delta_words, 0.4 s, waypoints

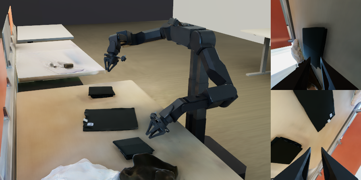R -181 569 1959, -27 81 -51, -38 -58 -72, 29. L 71 747 1382, -73 59 -35, 52 81 27, 27. Camera 802, 0 34 94, 100 0 0

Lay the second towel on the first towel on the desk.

R right 0 tipaway 0 open 2 L right 24 up 72 away 15 cw 1 tipleft 1 open 1
